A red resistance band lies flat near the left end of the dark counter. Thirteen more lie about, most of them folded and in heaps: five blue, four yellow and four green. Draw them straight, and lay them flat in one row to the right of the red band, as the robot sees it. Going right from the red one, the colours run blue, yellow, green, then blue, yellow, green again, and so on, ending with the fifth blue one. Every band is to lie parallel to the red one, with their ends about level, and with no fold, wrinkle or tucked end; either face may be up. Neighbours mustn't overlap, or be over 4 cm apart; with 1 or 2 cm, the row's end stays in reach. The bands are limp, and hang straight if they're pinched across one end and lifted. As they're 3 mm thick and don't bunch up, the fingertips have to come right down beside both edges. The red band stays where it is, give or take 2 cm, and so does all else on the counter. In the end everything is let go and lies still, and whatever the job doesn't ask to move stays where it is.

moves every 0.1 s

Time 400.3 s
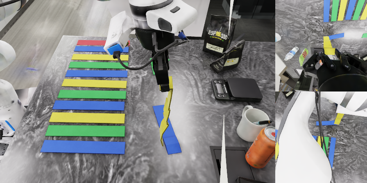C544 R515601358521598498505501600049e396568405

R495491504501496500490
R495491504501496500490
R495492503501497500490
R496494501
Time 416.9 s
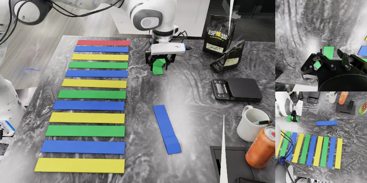C544 R524675462498600499400498490067e411579436

R499517500
R499511500
R499506500
R499504500
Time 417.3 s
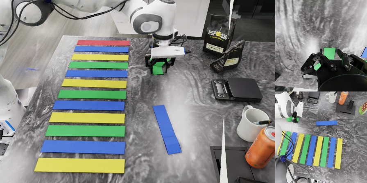C544 R524678462498600499400498490067e412580436

R498504500
R498504500
R497503500
R497501500
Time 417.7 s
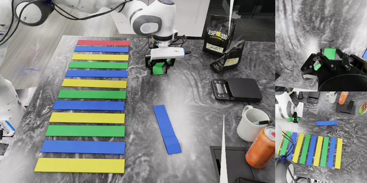C544 R525679462499600500400499490067e412580436

R498500500
R497499500
R497499500
R497499500
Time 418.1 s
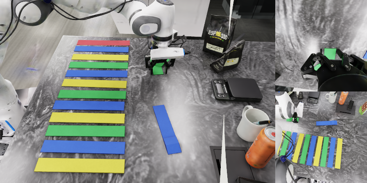C544 R525680462500600500400500490067e411580436

R497499500500499500460
R498499500500499500460
R499499500500499500460
R500501500500500500460
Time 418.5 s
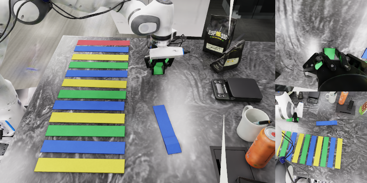C544 R524679462500600500401500490049e410579436

R500502501500500500460
R500501501500500501460
R501496501500500501460
R501492501
R501480501
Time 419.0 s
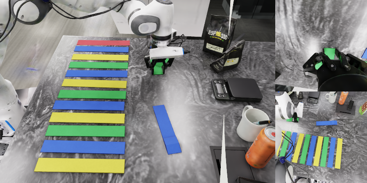C544 R524679462500600500401500490049e410579436

R500468501
R500451503
R499438506
R498428509500507501490
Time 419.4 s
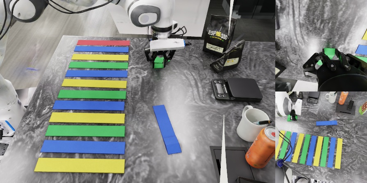C544 R524667463501600500401501490049e408576436

R497423511500514501490
R497421512500521501490
R498421511499524501490
R499421511500525499490
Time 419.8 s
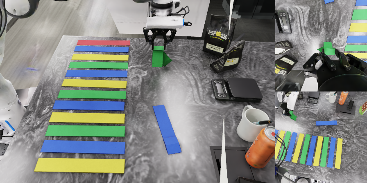C544 R523644466502600501400502506049e404574436

R500422511500526497490
R500425507500526495490
R499428502500526494490
R498435490501526494490
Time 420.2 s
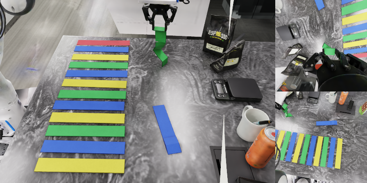C544 R522622469508600502405507529049e402572437

R497440479501527495490
R496448466501527496490
R495454458501527497490
R495462458502527498490
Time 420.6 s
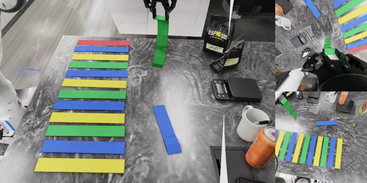C544 R522607461515599501415512551049e398569435

R494468460502526499490
R494476469503526500490
R495482477503526500490
R496488487503519501490
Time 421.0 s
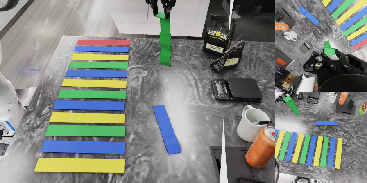C544 R521601451517599500429512570049e396567433

R496493493502512501490
R496496497501507502490
R497496498500505502490
R497496498500505502490
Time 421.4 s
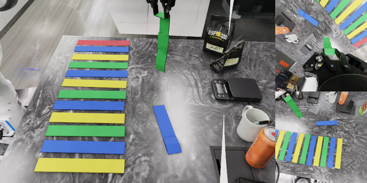C544 R521600451517599500433511573049e396567432

R497496498500504502490
R499496498500503501490
R501497498
R502499499
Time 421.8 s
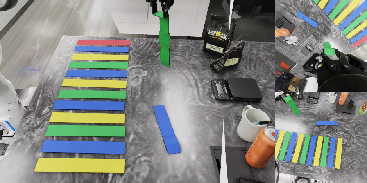C544 R519599450516599500435510576049e396567432

R502501500
R503502501
R502502501
hold
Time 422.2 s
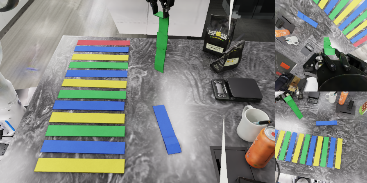C544 R520599450516599500436510576049e396567432

hold
hold
hold
hold
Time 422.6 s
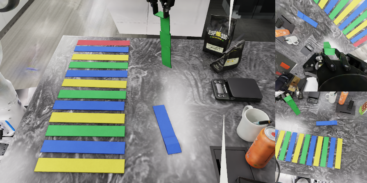C544 R520599450516599500436510576049e397567432

hold
hold
hold
hold
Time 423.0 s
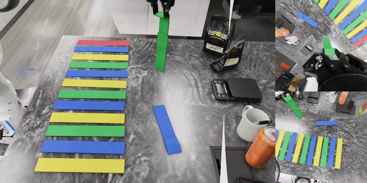C544 R520599450516599500436510576049e397567432

hold
hold
hold
hold
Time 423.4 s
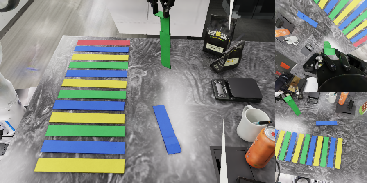C544 R520599450516599500436510576049e397567432

hold
hold
hold
hold
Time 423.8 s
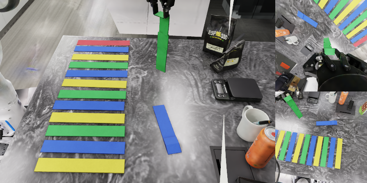C544 R520599450516599500436510576049e397567432

hold
hold
hold
hold
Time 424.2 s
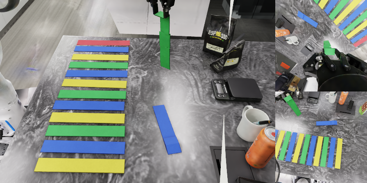C544 R520599450516599500436510576049e397567432

hold
hold
hold
hold
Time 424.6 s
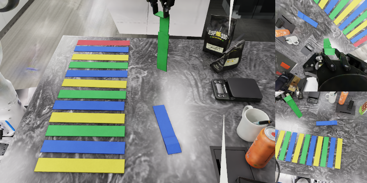C544 R520599450516599500436510576049e396567432

hold
hold
hold
hold
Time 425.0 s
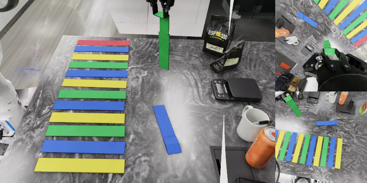C544 R520599450516599500436510576049e396567432

hold
hold
hold
hold
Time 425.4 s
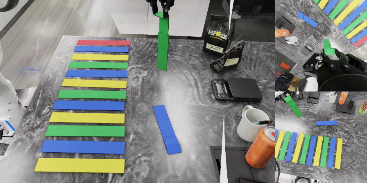C544 R520599450516599500436510576049e396567432

hold
hold
hold
hold
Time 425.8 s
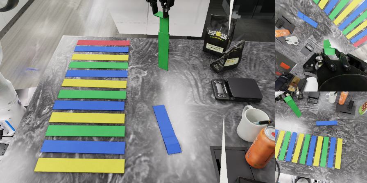C544 R520599450516599500436510576049e396567432

hold
hold
hold
hold
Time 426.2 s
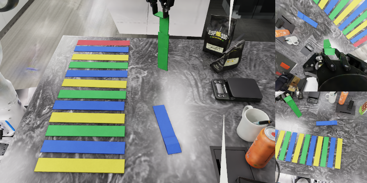C544 R520599450516599500436510576049e396567432

hold
hold
hold
hold
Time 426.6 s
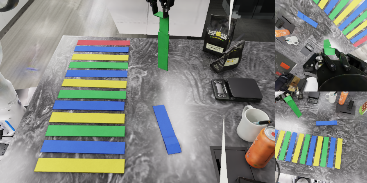C544 R520599450516599500436510576049e396567432

hold
hold
hold
hold
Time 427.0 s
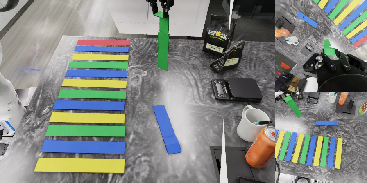C544 R520599450516599500436510576049e396567432

hold
R503500492500501500490e502501498
R509502470501505500490e504502492
R516505436503511499490e507503482
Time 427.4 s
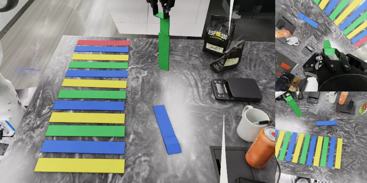C544 R520599448516599500436510576049e396567432

R522509397505517499490e510504471
R521513363506522498490e511505461
R515512396506516499490e510505469
R509513384507518498490e508506465
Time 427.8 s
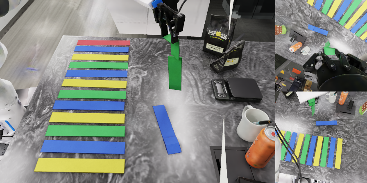C544 R524602412517599498453510588049e398567422

R500513371508520497490e506507460
R490514346509525495490e503507452
R490512383508518496490e502506463
R480512381507518495490e499507462
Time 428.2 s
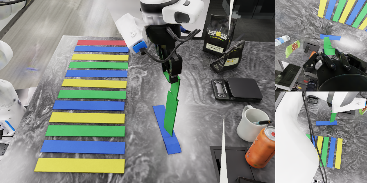C544 R519605365520598499477506597049e397569409

R473511387506519495490e496506464
R466510385506520494490e494506463
R465509396506518494490e493506466
R474507426505512495490e495506474
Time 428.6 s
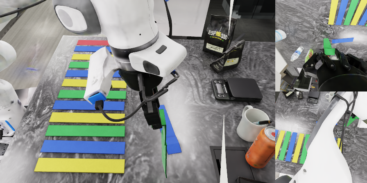C544 R508608334524597498496503600049e394569400

R489505464504506497490e500505485
R503503491503501498490
R510501505
R511500506
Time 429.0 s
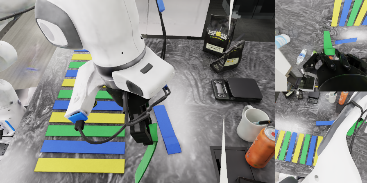C544 R503609324525597498501501600049e393570397

R509500503
R508500501
R506500500
R505500498
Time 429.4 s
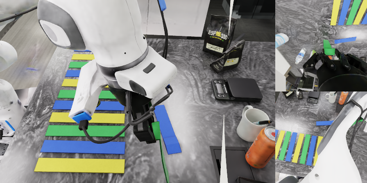C544 R505609325526596500500500600049e394570396

R503500498
R501499498
R499499498
R497499499
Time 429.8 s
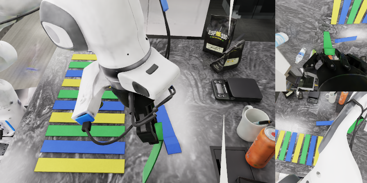C544 R506609324527596500501500600049e395571396

R497500500
R497500501
R497500502
R497500502
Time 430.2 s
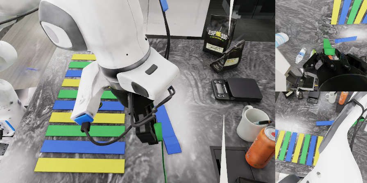C544 R506609324527596500500500600049e395571396

R498500501
hold
hold
hold
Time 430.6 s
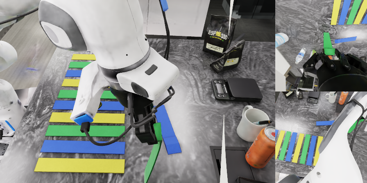C544 R506609324526596500500500600049e395571396

hold
hold
hold
hold
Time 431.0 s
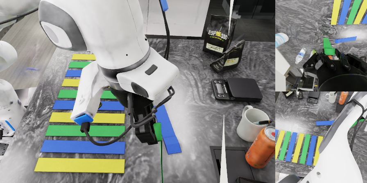C544 R506609324526596500500500600049e395571396

R496502501500500502490
R493504501500500504490
R485515500499501509490
R478525499499501513490
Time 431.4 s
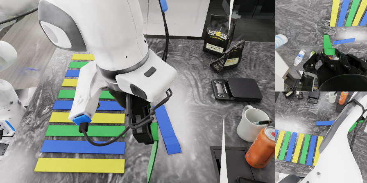C544 R503611325522597502500498600049e395571396

R469529497498501514490
R462529497498501512490
R467522498498501509490
R459513501498500508490
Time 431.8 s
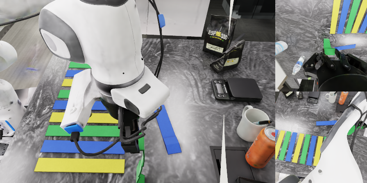C544 R495618324512599502501498600049e394570396

R452506503498500507490
R450502504498500507490
R446503505498500507490
R444506506498499507490
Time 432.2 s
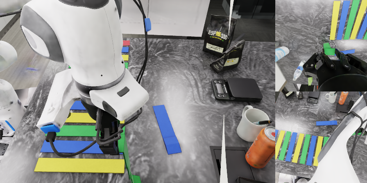C544 R483618323506600501501498600049e388566399

R449509506498499507490
R451518506498499505490
R453526506498500504490
R455533504498500503490
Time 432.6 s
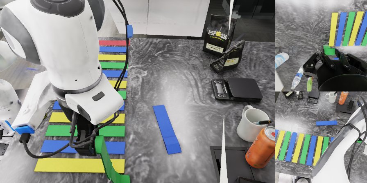C544 R469622324500600502501498600049e380562403

R457537503
R459540502497499500490
R460541503497499499490
R469531503497499499490
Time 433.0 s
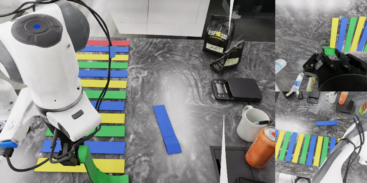C544 R459632324499600503502497600049e373559406

R469530504496499499490
R469531503496499499490
R465535503496498499490
R472529502496498499490
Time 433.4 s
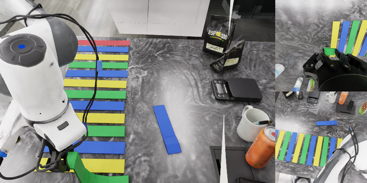C544 R452640325499600503502497600049e369557408

R470530502496499499490
R470531502496499499490
R466535502496499500490
R472528502496499500490
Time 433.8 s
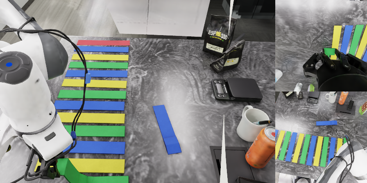C544 R443650325499600503502497600049e364556410

R472529502497498499490
R471530502497498499490
R467535502496498499490
R473528502496499499490
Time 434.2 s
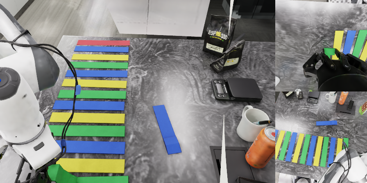C544 R435658325499600503502497600049e361556411

R472529502496499499490
R472530502496498499490
R468534501496498499490
R475527501497498500490
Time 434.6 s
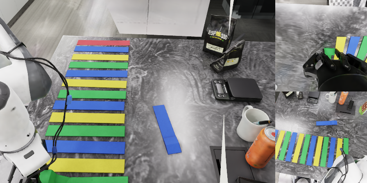C544 R428666325500600503502497600049e359555412

R474529501497498500490
R474531501496498499490
R479526501496498499490
R480520501496499500490
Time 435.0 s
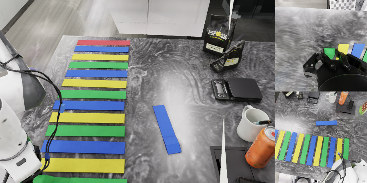C544 R420675326500600503502497600049e359555411

R483513501496499500490
R488507500496498500490
R492504500497498499490
R495502500497498499490
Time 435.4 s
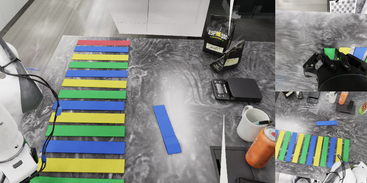C544 R418677326499600503502497600049e358555411

R496501500497498499490
R497501501497499499490
R497502501497499499490
R497501501497499500517
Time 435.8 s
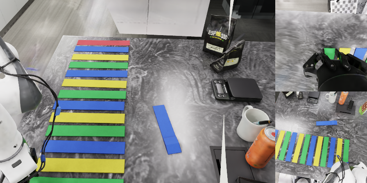C544 R417678325500600501501499600049e357555412

R498500501498499500517
R499499501499500500517
R500499500499500500512
R501498500
